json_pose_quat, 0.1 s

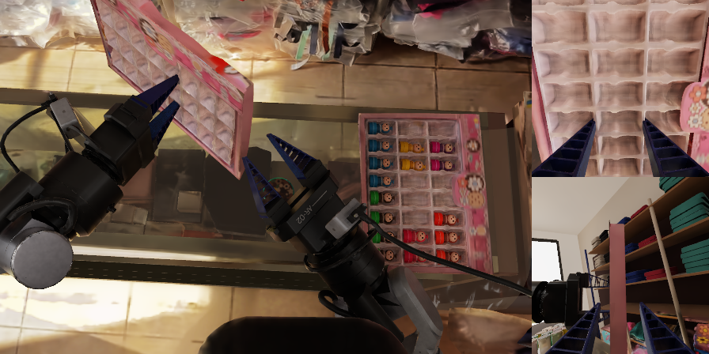R 367 10 216, 65 58 49, 73 -66 -18, 47. L 457 132 209, 84 -51 -18, 13 -13 98, 55. Camera 149 -5 855, 27 1 -96, 0 -100 -1
{"right": {"position": [0.367, 0.010, 0.216], "rotation": [0.392, -0.489, -0.129, -0.769], "gripper": 0.047}, "left": {"position": [0.457, 0.132, 0.209], "rotation": [0.553, 0.678, 0.360, 0.326], "gripper": 0.055}}

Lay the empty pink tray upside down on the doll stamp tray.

{"right": {"position": [0.376, 0.020, 0.222], "rotation": [0.393, -0.484, -0.127, -0.771], "gripper": 0.046}, "left": {"gripper": 0.043}}
